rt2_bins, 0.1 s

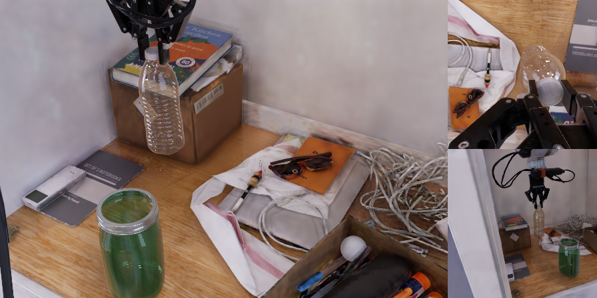R 721 169 327, 4 0 -100, -6 100 0, 31. Camera 102 -284 666, 73 39 -57, 47 -88 0

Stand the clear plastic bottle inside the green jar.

0 113 124 136 128 128 128 254
